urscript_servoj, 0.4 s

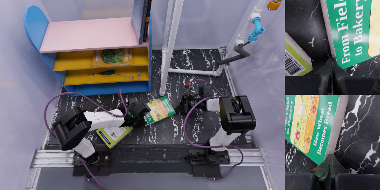R joints 2 96 32 7 -54 -2, 272 -159 24, 29 82 -50, 49 -57 -66, 0. L joints -57 89 44 -21 -14 -71, 184 40 23, 42 -21 -89, 23 -92 32, 0. Camera -181 18 963, 51 2 -86, 0 -100 -3
servoj([0.0346, 1.6696, 0.5617, 0.1145, -0.9474, -0.0300]) # right
rq_move(255) # right
servoj([-0.9886, 1.5545, 0.7656, -0.3655, -0.2379, -1.2386]) # left
rq_move(255) # left

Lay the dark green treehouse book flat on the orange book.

servoj([0.0527, 1.5034, 0.6641, -0.2229, -1.0137, -0.0001]) # right
servoj([-0.9759, 1.4492, 0.9302, -0.5190, -0.1880, -1.2399]) # left
